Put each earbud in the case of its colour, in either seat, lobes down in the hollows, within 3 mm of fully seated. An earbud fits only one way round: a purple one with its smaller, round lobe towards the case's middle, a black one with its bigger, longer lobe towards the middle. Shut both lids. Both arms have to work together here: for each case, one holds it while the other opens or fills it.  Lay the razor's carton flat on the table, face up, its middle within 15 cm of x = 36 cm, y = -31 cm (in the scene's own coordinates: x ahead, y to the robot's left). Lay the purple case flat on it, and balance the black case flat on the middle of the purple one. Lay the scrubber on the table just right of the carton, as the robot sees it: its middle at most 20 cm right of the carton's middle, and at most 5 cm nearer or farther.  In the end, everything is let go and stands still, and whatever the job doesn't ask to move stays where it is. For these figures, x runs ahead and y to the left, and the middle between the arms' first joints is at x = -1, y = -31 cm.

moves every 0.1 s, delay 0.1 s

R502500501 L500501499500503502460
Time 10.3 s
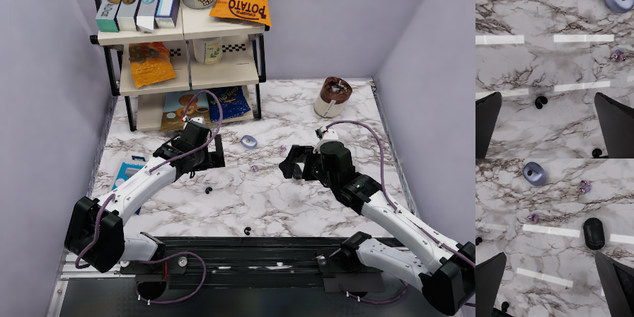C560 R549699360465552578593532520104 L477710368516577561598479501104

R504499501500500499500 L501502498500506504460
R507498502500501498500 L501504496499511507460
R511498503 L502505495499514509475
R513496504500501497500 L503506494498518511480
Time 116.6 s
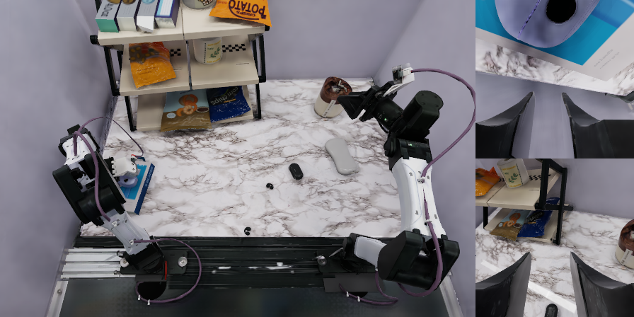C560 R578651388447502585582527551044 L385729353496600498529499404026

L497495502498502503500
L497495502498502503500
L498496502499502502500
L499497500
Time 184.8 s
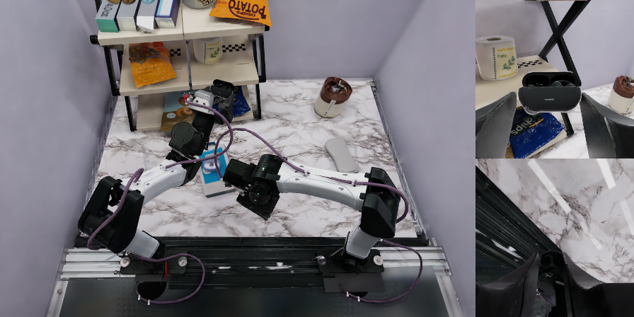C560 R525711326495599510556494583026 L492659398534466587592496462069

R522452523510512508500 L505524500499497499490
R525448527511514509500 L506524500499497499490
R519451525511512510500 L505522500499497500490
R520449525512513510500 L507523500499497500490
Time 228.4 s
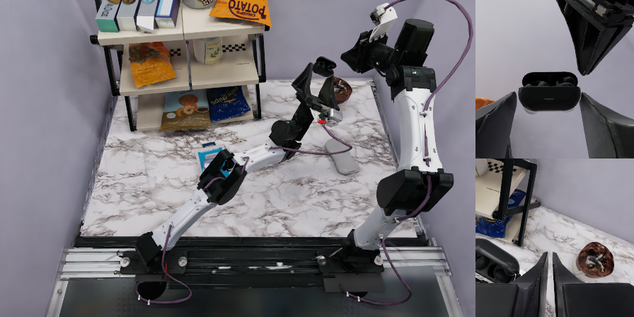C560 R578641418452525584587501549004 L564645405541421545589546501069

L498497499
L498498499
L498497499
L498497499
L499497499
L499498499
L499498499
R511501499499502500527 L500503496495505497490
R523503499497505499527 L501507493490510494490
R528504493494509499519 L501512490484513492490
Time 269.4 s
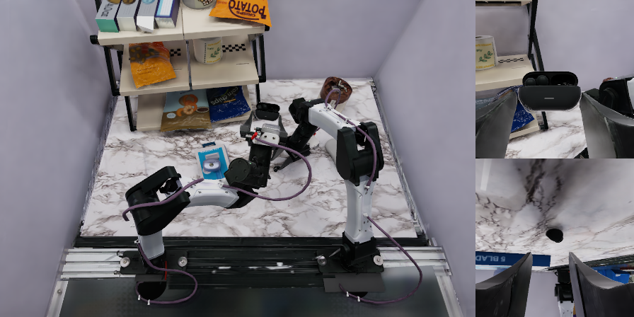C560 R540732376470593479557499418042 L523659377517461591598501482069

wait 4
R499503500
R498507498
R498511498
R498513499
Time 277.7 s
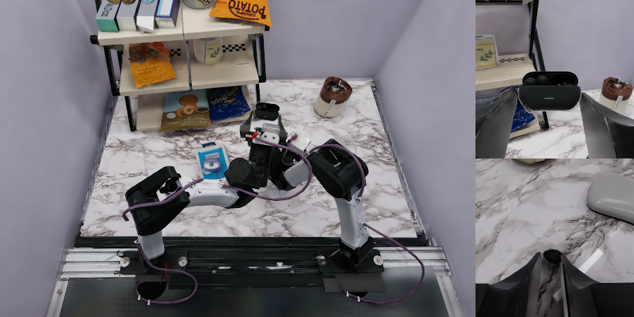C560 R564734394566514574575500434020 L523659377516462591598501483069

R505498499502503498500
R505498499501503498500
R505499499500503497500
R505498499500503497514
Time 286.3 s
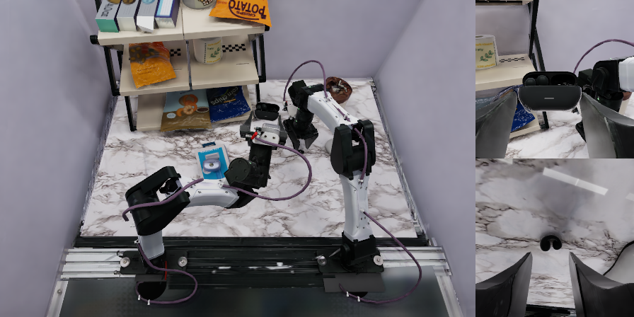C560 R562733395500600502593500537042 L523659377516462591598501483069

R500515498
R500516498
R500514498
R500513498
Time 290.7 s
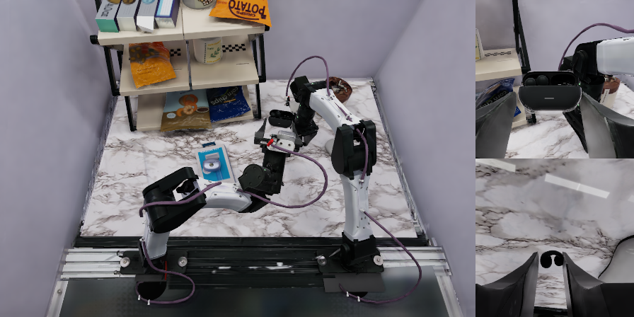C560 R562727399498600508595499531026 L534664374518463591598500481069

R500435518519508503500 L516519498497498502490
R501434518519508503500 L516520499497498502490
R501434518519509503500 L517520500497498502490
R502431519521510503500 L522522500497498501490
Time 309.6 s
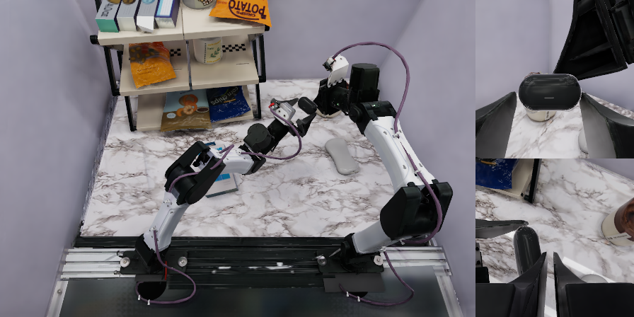C560 R563674403457548577587500549006 L558676399570461560565500424069

R497500500
R497500500
R498501500
R498501500
R498501500
R498501500
R498501500
R498501500
R498501500
R498501500
R509500500 L493505501496497502490
R520499501 L486509502493494504490
R533507500495501499500 L474515502488490506490
R545514499490504495500 L463512501485487506490
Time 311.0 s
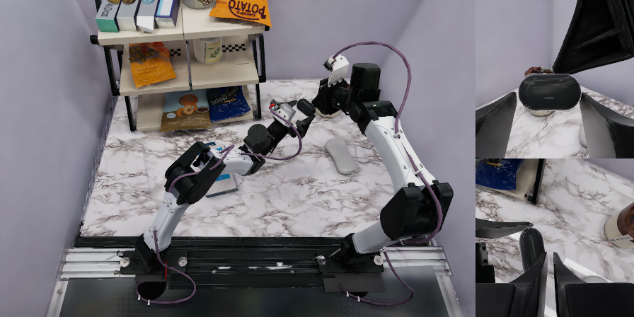C560 R564673402454548575586503551006 L556684399571470564567499426069

R551525498485507491540 L454499499485484504490
R549538497480507489540 L450489498487483502490
R539543495480505489540 L457486500490485500490
R537548493478506489540 L456495501489485501490
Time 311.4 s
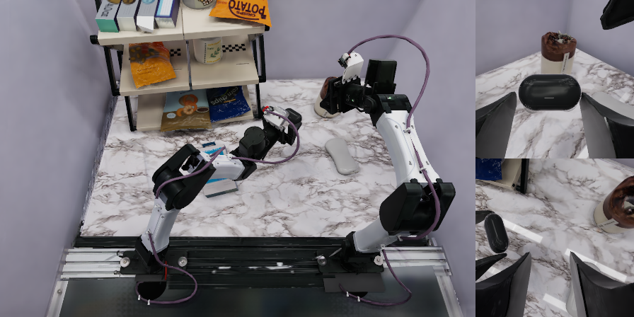C560 R574676402460558571589505546049 L545688398563485576576495435069

R537546491478506488540 L453505501488485503490
R537541493480507488539 L452510501487485503490
R538542493479507487520 L449507500488484503490
R538545492478507486511 L448504500489484502490
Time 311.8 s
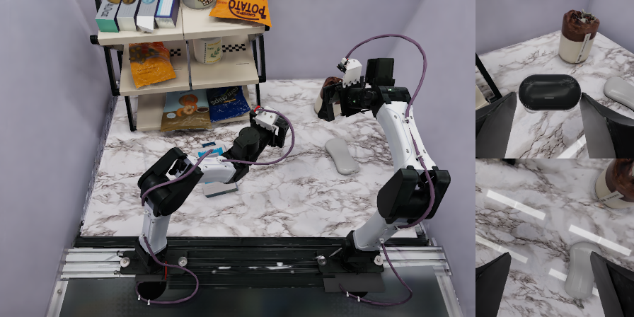C560 R579685401464571561590509542103 L535694397554500584584493446069

R537545491478507486500 L448504498489484502490
R537546490478507486500 L447506497489484502490
R536545488478507486500 L446508496488484502490
R536544488478507486500 L445511494488484502490
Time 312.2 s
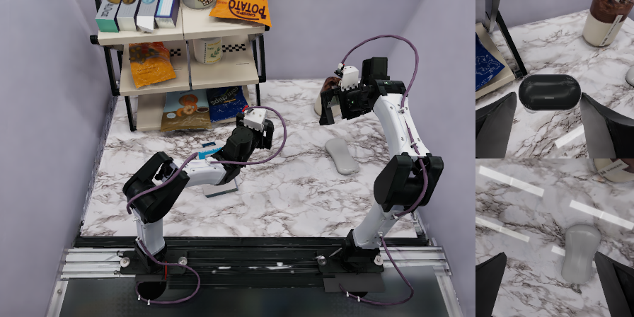C560 R584694400472583549592509537103 L522698396543513589590493458069

R535543487478506486500 L445513493488484503490
R535543486478506486500 L445513492489484503490
R535542485478506486500 L445514491489484503490
R532533486482505488500 L457509493492487502490
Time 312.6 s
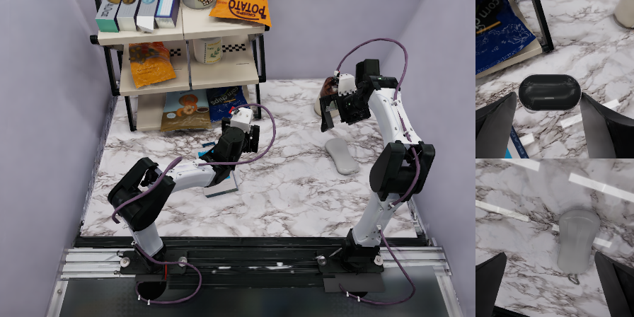C560 R587704399480591535594508532103 L508704394530526591595494470069

R531532485482505488500 L457509493492487502490
R531532485481505488500 L456510492492486502490
R532535485480505488500 L450513490491485503490
R529533484481505489500 L455509491493486502490
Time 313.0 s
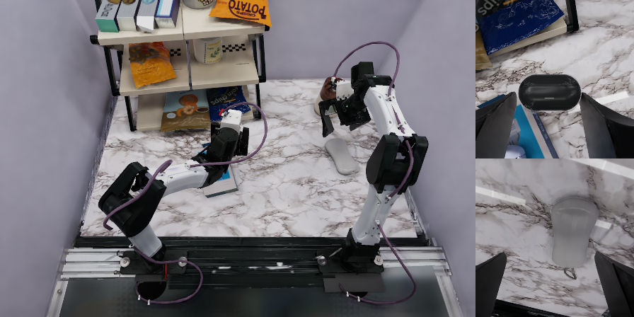C560 R591710399486596525595506530103 L498709391520537591598497480069

R528532482482505489500 L460507492494488502490
R527526482484505490500 L465505492495489501490
R526522485485505490500 L467505492495490501490
R525521485486504491500 L469504493496490501490
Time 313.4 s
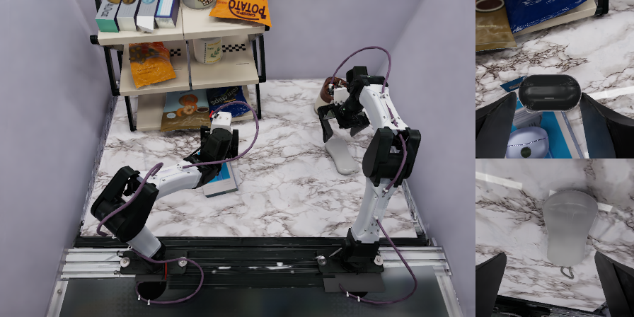C560 R593716397491598515596505527103 L489712389512544589599499488069

R524520484486504492500 L473502494497491500490
R523518483487504492500 L476501494498492500490
R523516484488504492500 L478500495499493500490
R523515485489504492500 L479499496500493500490
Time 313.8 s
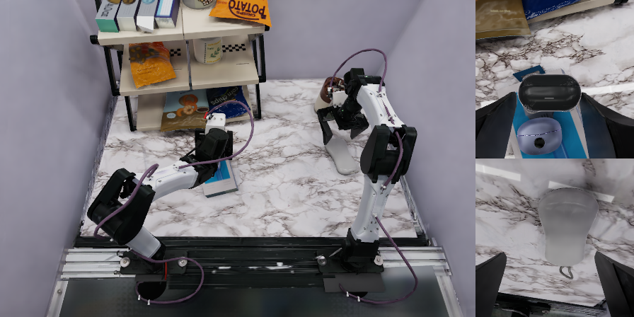C560 R594719397493599510597505526103 L484714388507548587600500492069

R522515486489503493500 L480498496500493500490
R522516486489503493500 L480498497500493500490
R521515486489503493500 L482496497501493500490
R521513485490503493500 L484495498501494499490
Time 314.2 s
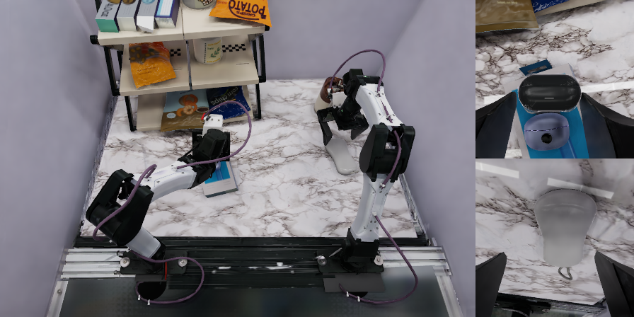C560 R594721397494600508597504525103 L482715387505550586600502494069

R520511486491503494500 L487495498502494499490
R520509486491502494500 L488494499502495499490
R520509486492502494500 L489493499503495499490
R520509486492502494500 L489493499503495499490
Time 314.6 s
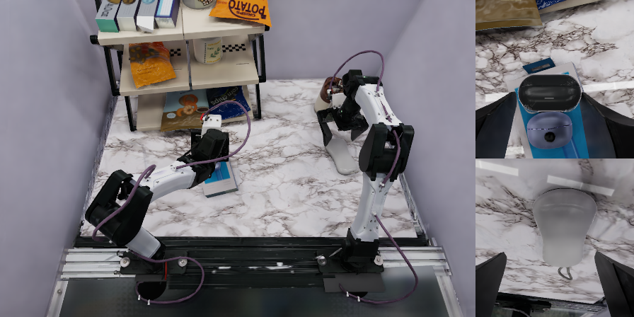C560 R595721396495600507597503524103 L481716387503551586600502495069

R518509487492502495500 L490494500503496499490
R512508490494501496500 L493495501502497499490
R505505493496500498500 L497498502
R500501497
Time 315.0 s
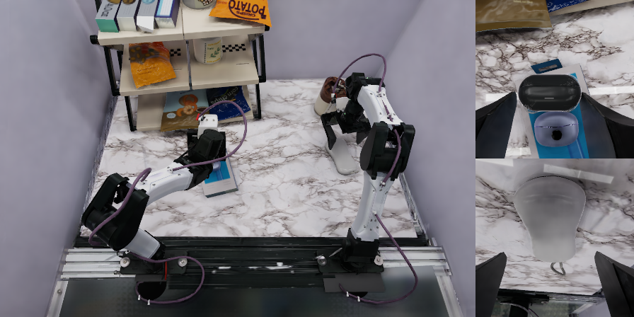C560 R600724394500600500598500521103 L478714387500549587600501499069

R499499499
R498500499
R498500499
R498500500
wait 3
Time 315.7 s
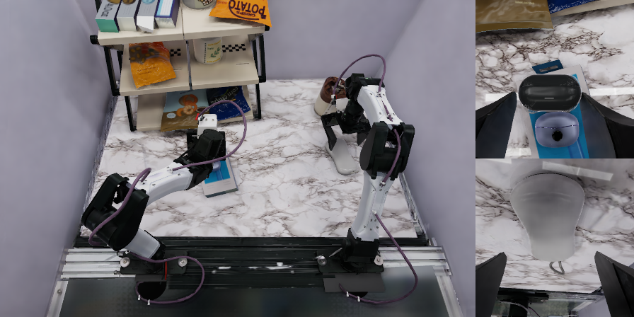C560 R600724393500600500598500521103 L478714387500548587600501499069

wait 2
R500498501
R500498501
R499503498 L502500496
R498508496 L502499492499499500490
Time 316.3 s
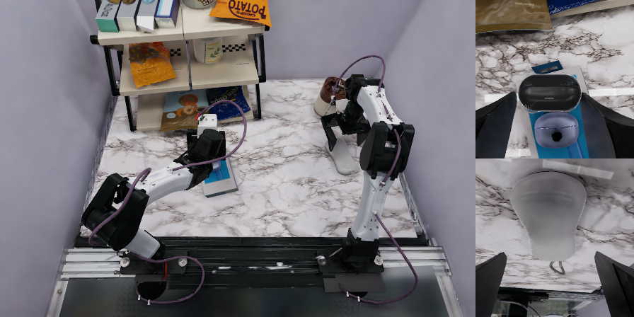C560 R600725392500600498598500522103 L478714387500548588600501499069

R499516496 L503500487
R500517502503500500500 L503501482499497500490
R500516508505500500500 L503503477499497501490
R500516510506500500500 L502505475499496501490
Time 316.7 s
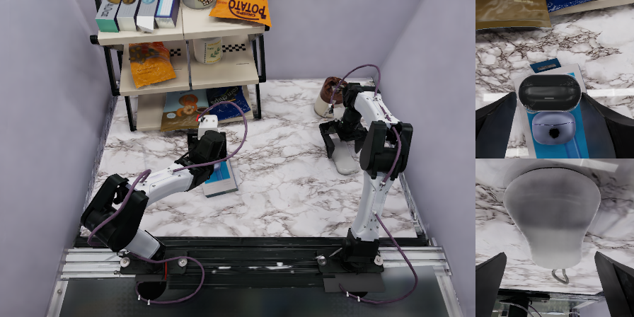C560 R600732389500600494598502522103 L480714384500548588600500500069

R500515509505500500500 L499508477499496501490
R500514508504500500500 L498509478499496502490
R500508508504500500500 L497510481499496502490
R500505507503500500500 L497509484499496502490
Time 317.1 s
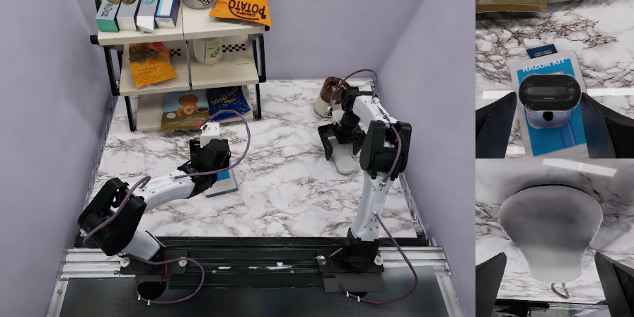C560 R600736390500600497598501522103 L481716379498548588600500502069

R500503505 L496506489499497501490
R500501504 L495506491499497501490
R500501503 L496508492
R500501503 L497507492
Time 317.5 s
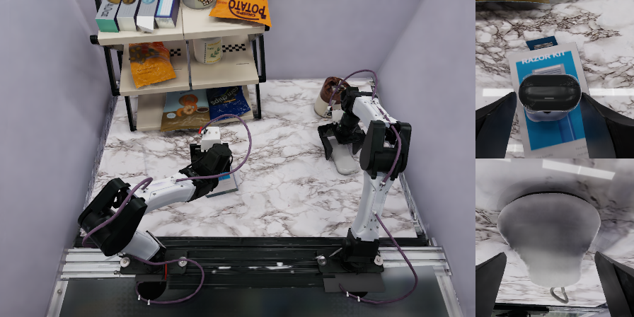C560 R600736391500600498598500522103 L481718377497549587600500504069

R500501502 L498507493
R500501502 L499507495
L499507496
L499508496
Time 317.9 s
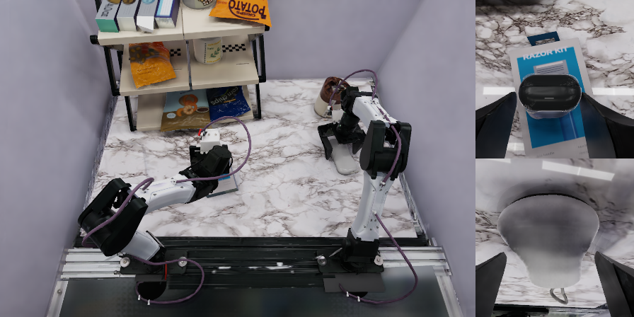C560 R600736391500600499598500522103 L480719376496549587600500504069

L499508497
L499508496
L499508496
L499506496
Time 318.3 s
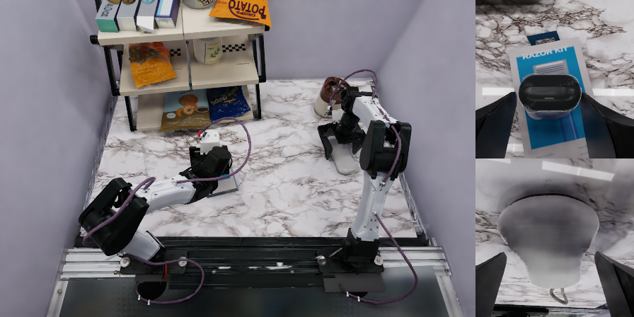C560 R600736391500600499598500522103 L480720376496549587600499504069

L499506496
L499506496
L499506496
L499506497
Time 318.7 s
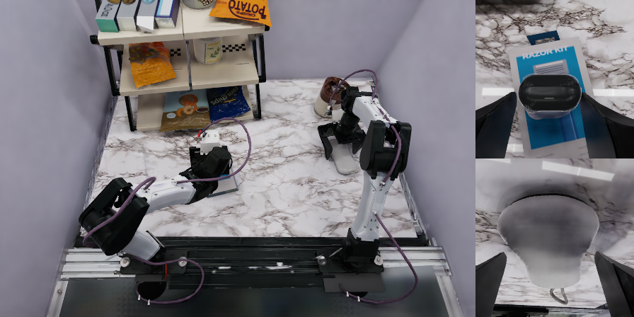C560 R600736391500600499598500522103 L480720376496549587600500505069

L499504498
L499501499
hold
hold
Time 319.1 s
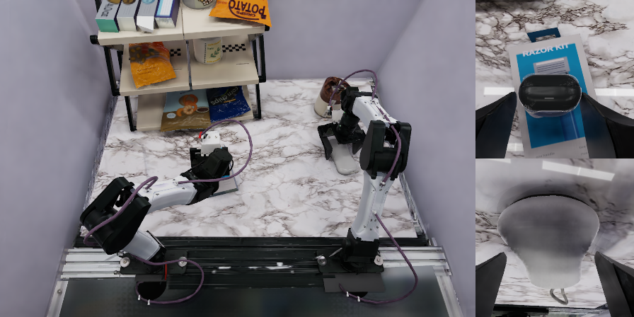C560 R600737391500600499598500522103 L480721376495549587600501505069

hold
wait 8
R500500500500500500460 L500501499
R500500500500500500460 L500501498
R500500500500500500460 L500501497
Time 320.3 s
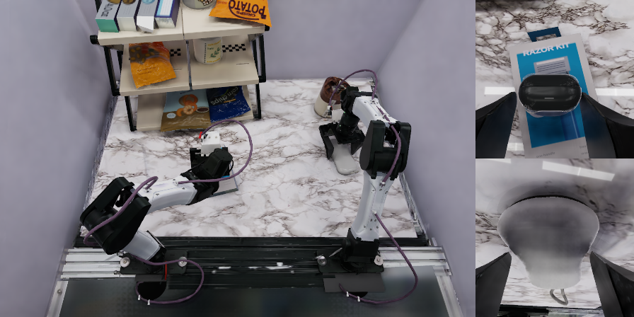C560 R600737391500600499598501522081 L480721376495549587600501505069

R500500500500500500460 L499501497
R500500500500500500460 L499501498
R500500500500500500460 L499501498
L499501498
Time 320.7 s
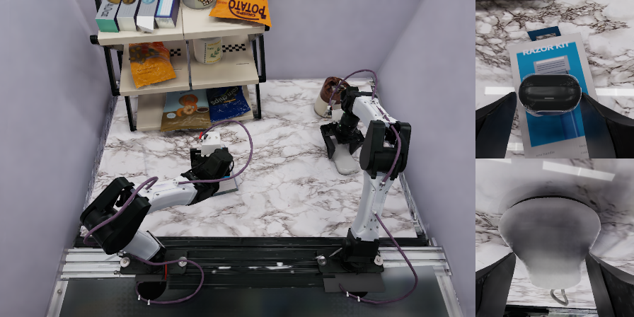C560 R600737391500600499598501522081 L480721375495549587600501505069

L499501498
L499501498
hold
hold
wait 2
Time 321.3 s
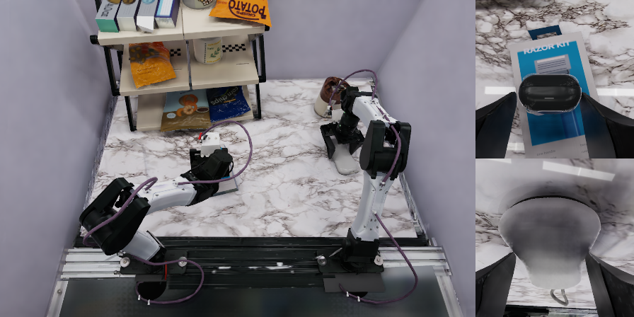C560 R600737391500600499598501522081 L480721375495549587600501505069

hold
R500496500 L500501500500500501519
R500492499 L500500500500500501519
R500478499 L500500500500500501518
R500467499 L501498501
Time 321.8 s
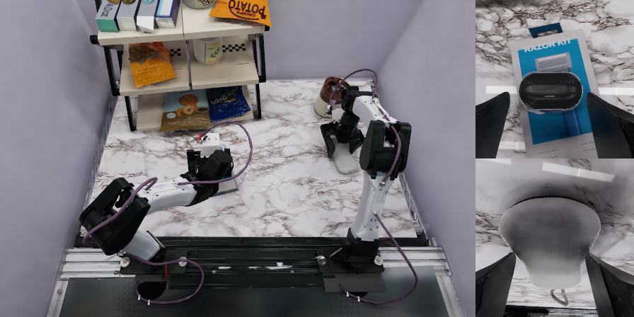C560 R600736392500600500598500522081 L480722374494550587600502505087

R487462495499501500490 L502497503
R474464490498502500490 L502497503
R465469484497504500490 L502497503
R456473482497506500490 L501493502
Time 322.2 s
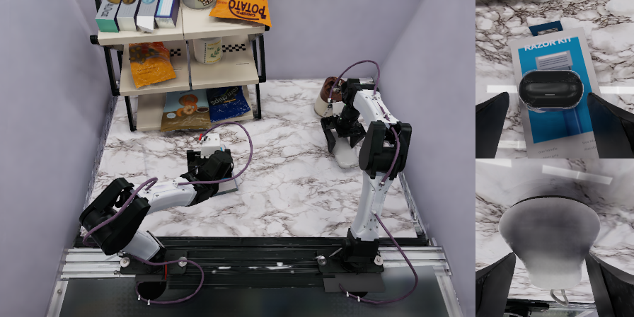C560 R595729393500600500597500523081 L480722374495550587600502505087

R454474484499508499490 L502490500
R454474486501511499490 L502486499
R465475490502510499490 L502485499
R465475490503511499490 L502476496
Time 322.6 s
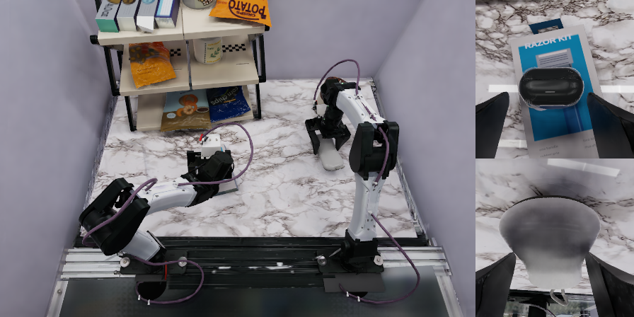C560 R580728390500600496598501521081 L480722373494550586600504504087

R464477491503512499490 L502469494502499497500
R459478489502513499490 L503463491502499497500
R465479490502512499490 L503466493502499497500
R463481490502512499490 L498472493
